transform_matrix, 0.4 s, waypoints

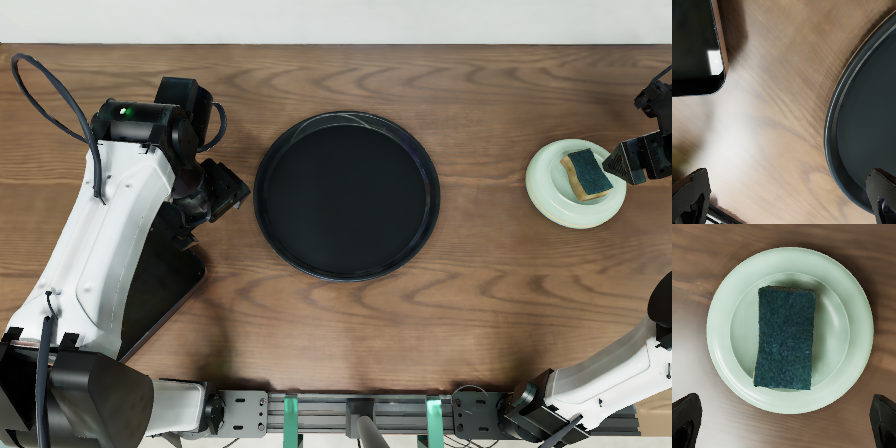R 396 -439 162, 32 12 -94, 33 -94 0, 79. L 281 225 178, -2 -1 -100, 71 -70 -1, 76. Camera 64 36 787, 33 1 -94, 1 -100 0
right matrix: 0.888 0.334 0.317 0.396 0.313 -0.943 0.117 -0.439 0.338 -0.005 -0.941 0.162; gripper: 0.079
left matrix: 0.702 0.711 -0.021 0.281 0.711 -0.703 -0.009 0.225 -0.021 -0.008 -1.000 0.178; gripper: 0.076

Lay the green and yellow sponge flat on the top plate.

right matrix: 0.883 0.340 0.323 0.396 0.320 -0.941 0.115 -0.439 0.343 0.002 -0.939 0.166; gripper: 0.080
left matrix: 0.701 0.713 -0.020 0.281 0.713 -0.701 0.000 0.226 -0.014 -0.014 -1.000 0.177
